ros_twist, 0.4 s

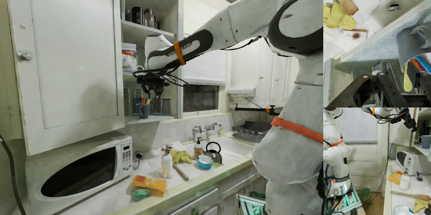R 563 -235 506, 30 -51 -81, 95 27 18, 37. Camera 207 454 516, 39 -91 -9, -92 -39 -1

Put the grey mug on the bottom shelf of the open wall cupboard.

twist: {linear: {x: -0.001, y: 0.000, z: 0.001}, angular: {x: 0.00, y: 0.00, z: 0.00}}
gripper: {position: 0.038}
